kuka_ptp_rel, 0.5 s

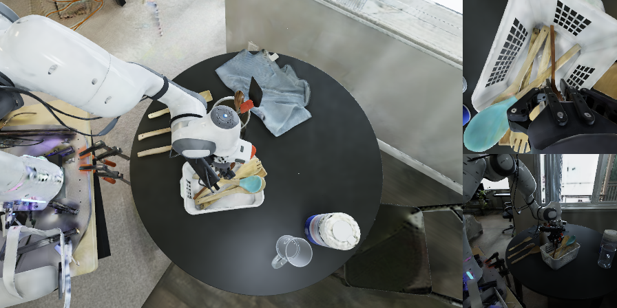R joints 10 44 -16 -107 4 144 -29, 596 -94 101, -12 -16 -98, -40 91 -10, 26. Camera 593 -284 938, 7 28 -96, 97 -23 0

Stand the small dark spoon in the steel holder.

PTP_REL {A1 0.26, A2 0.08, A3 -0.28, A4 0.03, A5 0.33, A6 -0.03, A7 -0.22}
GRIP(26.0)
